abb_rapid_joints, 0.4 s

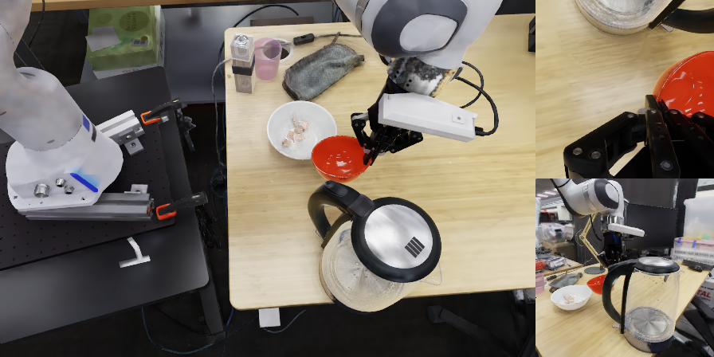R joints -17 28 3 -111 -18 125 -69, 534 -183 136, -26 -18 -95, -90 41 16, 4. Camera 260 -447 709, 13 43 -89, 96 -28 0
MoveAbsJ [-16.8,27.8,3.3,-111.5,-17.7,124.8,-69.3], vmax, fine, tool0;
g_MoveTo 3.9;

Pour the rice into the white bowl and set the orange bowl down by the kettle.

MoveAbsJ [-25.6,43.4,9.0,-95.3,-10.4,119.3,-95.7], vmax, fine, tool0;
g_MoveTo 0.0;
